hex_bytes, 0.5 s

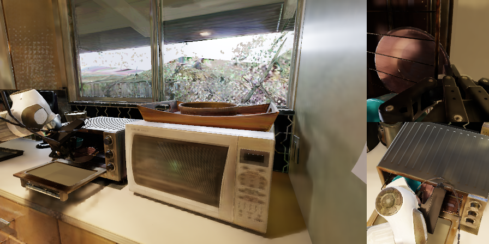R -517 318 781, 17 89 42, -34 45 -83, 4. Camera 439, 0 19 98, 100 0 0

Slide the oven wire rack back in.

7FD73189583A809802FFF
